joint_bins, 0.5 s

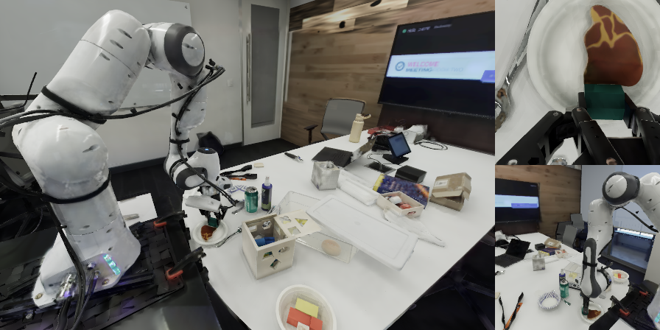R joints 21 43 6 -146 21 190 -38, 351 150 31, 0 0 -100, -67 74 0, 41. Camera 126 -511 649, 46 77 -44, 86 -52 0

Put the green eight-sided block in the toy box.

136 94 120 112 129 110 128 2
